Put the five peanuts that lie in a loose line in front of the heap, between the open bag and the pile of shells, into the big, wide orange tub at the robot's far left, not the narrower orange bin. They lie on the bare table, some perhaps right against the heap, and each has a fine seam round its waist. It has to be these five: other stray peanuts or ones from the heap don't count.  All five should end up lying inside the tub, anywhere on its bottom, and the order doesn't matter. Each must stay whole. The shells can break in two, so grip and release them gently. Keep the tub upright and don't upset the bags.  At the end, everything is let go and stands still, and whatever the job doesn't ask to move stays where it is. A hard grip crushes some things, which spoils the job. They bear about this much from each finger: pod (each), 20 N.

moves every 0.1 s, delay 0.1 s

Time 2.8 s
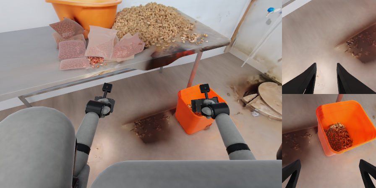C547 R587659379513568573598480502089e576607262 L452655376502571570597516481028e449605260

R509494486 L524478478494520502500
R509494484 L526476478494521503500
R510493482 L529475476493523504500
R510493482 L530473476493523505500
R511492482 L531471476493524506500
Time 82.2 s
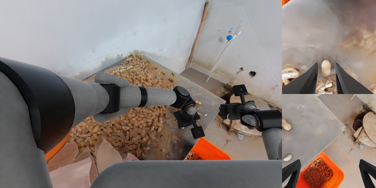C546 R606630354513569572598481501089e586600238 L550649340500600500404500472026e475557305

L500500499500500500495
L501498500500500500492
L501498500500500500492
L500499500500500500492
hold
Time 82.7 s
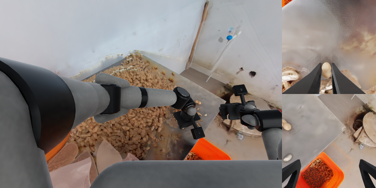C546 R606630354513569572598481501089e586600238 L550650339500600500404500472015e476557305

hold
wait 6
L499487500
L498476500
L491457499500497500500
L481445502501495501500
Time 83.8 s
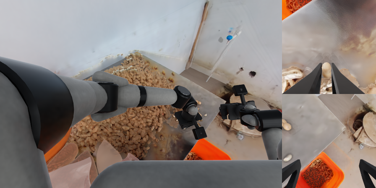C546 R606630354513569572598481501089e586600238 L550645337501600499404501472014e472554306

L467439503501492502500
L458440503501489502500
L449444501500486502500
L444448500500485501500
L440453499500483501500
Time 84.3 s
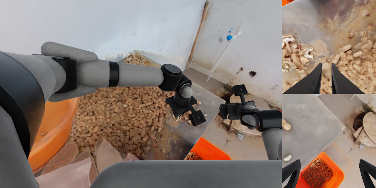C546 R606630354513569572598481501089e586600238 L535617336501600499409501458014e453537304

L437456498500482502500
L435460497500481502500
L434461496500480501500
L432465496500479501500
L432467496501478501500
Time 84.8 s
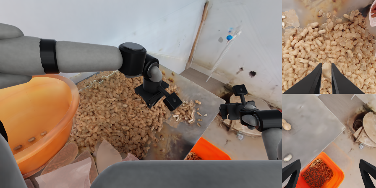C546 R606630354513569572598481501089e586600238 L505598333500600498427499432014e430520289

L432470495501477501500
L432471494501477500500
L431474495501476500500
L430476494501475501500
L431480493501475500500
